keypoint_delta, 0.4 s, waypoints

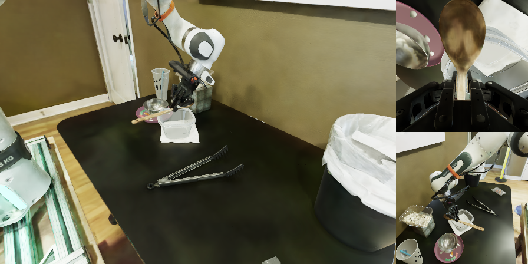R -85 393 769, -50 84 -20, 64 21 -74, 20. Camera 500, 3 56 83, 100 -6 0

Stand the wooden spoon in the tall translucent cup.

R434358527570534542550526579
